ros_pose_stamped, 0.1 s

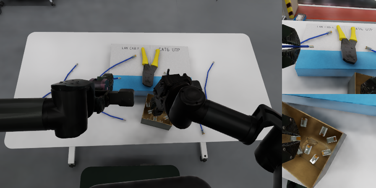R 408 -87 50, -3 18 -98, -97 -22 -1, 12. L 501 85 149, 67 -20 -71, -73 -2 -68, 4. Camera 131 20 862, 40 -7 -92, -2 -100 6
right_pose: {position: {x: 0.4077, y: -0.0875, z: 0.0495}, orientation: {x: -0.780, y: 0.620, z: 0.067, w: 0.059}}
right_gripper: {position: 0.0118}
left_pose: {position: {x: 0.5014, y: 0.0854, z: 0.1494}, orientation: {x: -0.636, y: 0.673, z: -0.328, w: 0.189}}
left_gripper: {position: 0.0044}

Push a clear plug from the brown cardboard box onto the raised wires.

right_pose: {position: {x: 0.4098, y: -0.0927, z: 0.0824}, orientation: {x: -0.780, y: 0.620, z: 0.067, w: 0.060}}
right_gripper: {position: 0.0000}
left_pose: {position: {x: 0.5013, y: 0.0852, z: 0.1494}, orientation: {x: -0.636, y: 0.673, z: -0.328, w: 0.189}}
left_gripper: {position: 0.0000}
